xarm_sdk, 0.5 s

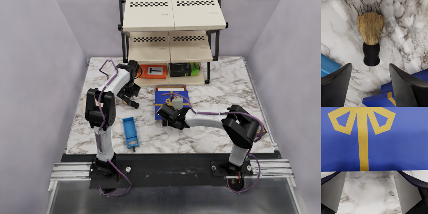R 259 -28 29, 62 -2 -78, 0 -100 2, 79. L 381 213 71, 13 22 -97, 86 -51 0, 63. Camera -179 54 929, 51 -1 -86, -1 -100 0
right.set_servo_cartesian([258.7, -27.8, 29.0, 178.3, -38.5, 1.1])
right.set_gripper_position(804)
left.set_servo_cartesian([381.4, 213.5, 71.5, -179.9, -15.0, 59.3])
left.set_gripper_position(639)

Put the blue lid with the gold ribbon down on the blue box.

right.set_servo_cartesian([291.8, -18.8, 31.6, 179.5, -38.5, 0.8])
right.set_gripper_position(815)
left.set_servo_cartesian([381.2, 213.0, 71.5, -179.9, -14.9, 59.3])
left.set_gripper_position(637)
